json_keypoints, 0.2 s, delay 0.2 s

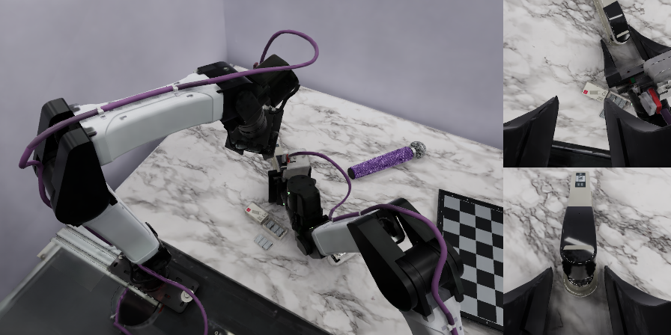R 377 162 18, 77 59 -23, 61 -79 1, 55. L 304 213 185, 50 13 -85, 22 -97 -1, 50. Camera -111 -6 726, 54 29 -79, 47 -88 -1
{"right": {"points": [284.2, 91.2, 45.8, 353.7, 192.1, 17.5, 399.7, 132.6, 18.4]}, "left": {"points": [243.6, 197.9, 287.2, 311.8, 179.1, 184.2, 296.2, 246.9, 185.0]}}

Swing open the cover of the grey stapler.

{"right": {"points": [284.2, 91.2, 45.8, 365.8, 176.4, 17.7, 387.6, 148.2, 18.2]}, "left": {"points": [243.7, 197.9, 287.1, 311.8, 178.9, 184.0, 296.1, 247.2, 184.8]}}
